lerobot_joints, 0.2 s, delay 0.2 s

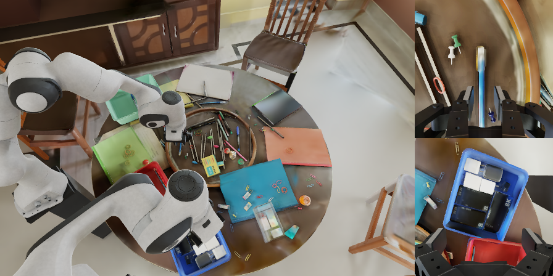R joints 1 -40 -1 -153 0 113 45, 332 -305 317, 0 0 -100, -100 -2 0, 85. L joints -9 31 -13 -115 12 145 60, 558 77 59, 0 0 -100, -71 70 0, 25. Camera 242 -466 1122, 35 38 -86, 74 -67 0
{"right_j1.pos": 1.0, "right_j2.pos": -40.4, "right_j3.pos": -0.6, "right_j4.pos": -153.2, "right_j5.pos": -0.3, "right_j6.pos": 112.7, "right_j7.pos": 44.6, "right_grip.pos": 100, "left_j1.pos": -9.0, "left_j2.pos": 31.2, "left_j3.pos": -13.0, "left_j4.pos": -115.2, "left_j5.pos": 11.7, "left_j6.pos": 144.8, "left_j7.pos": 59.7, "left_grip.pos": 29}

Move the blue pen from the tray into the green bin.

{"right_j1.pos": 1.0, "right_j2.pos": -40.4, "right_j3.pos": -0.6, "right_j4.pos": -153.2, "right_j5.pos": -0.3, "right_j6.pos": 112.7, "right_j7.pos": 44.6, "right_grip.pos": 100, "left_j1.pos": -9.4, "left_j2.pos": 33.7, "left_j3.pos": -12.5, "left_j4.pos": -114.1, "left_j5.pos": 12.3, "left_j6.pos": 146.4, "left_j7.pos": 59.5, "left_grip.pos": 29}
